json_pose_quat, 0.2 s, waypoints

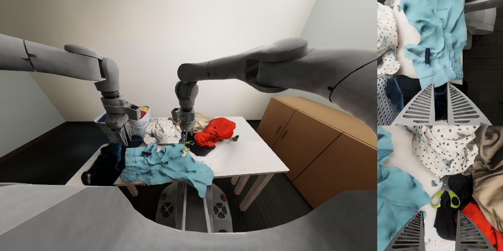R 289 42 130, 21 0 -98, 83 -53 18, 71. L 164 352 211, 0 9 -100, -100 0 0, 25. Base. Camera -237 26 583, 83 2 -56, 2 -100 -1
{"right": {"position": [0.289, 0.042, 0.130], "rotation": [0.052, 0.871, 0.480, 0.090], "gripper": 0.071}, "left": {"position": [0.164, 0.352, 0.211], "rotation": [0.030, -0.707, 0.706, 0.031], "gripper": 0.025}, "base": [0.000, 0.000, 0.000]}

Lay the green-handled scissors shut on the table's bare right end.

{"right": {"position": [0.288, 0.042, 0.131], "rotation": [0.049, 0.871, 0.480, 0.093], "gripper": 0.070}, "left": {"position": [0.165, 0.352, 0.210], "rotation": [0.026, -0.709, 0.704, 0.035], "gripper": 0.026}, "base": [0.014, 0.002, 0.000]}
